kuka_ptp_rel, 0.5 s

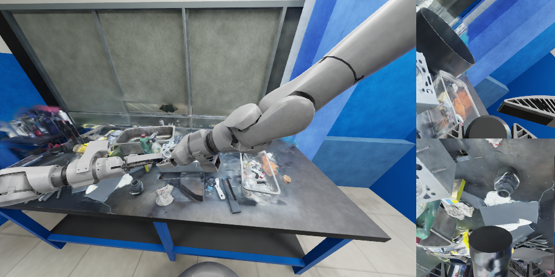R joints 97 -24 -138 -145 -64 -10 22, 402 182 373, 41 72 -56, -91 35 -21, 69. L joints 119 68 -60 -112 -104 37 -46, 416 223 360, 49 -86 -13, -51 -41 76, 40. Base. Camera 51 26 665, 86 -1 -50, 0 -100 2

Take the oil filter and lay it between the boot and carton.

R: PTP_REL {A1 8.48, A2 -6.31, A3 -0.10, A4 -2.46, A5 4.87, A6 5.48, A7 -6.03}
R: GRIP(69.4)
L: PTP_REL {A1 -1.82, A2 -1.09, A3 -2.22, A4 -0.06, A5 -0.61, A6 3.90, A7 0.45}
L: GRIP(32.7)
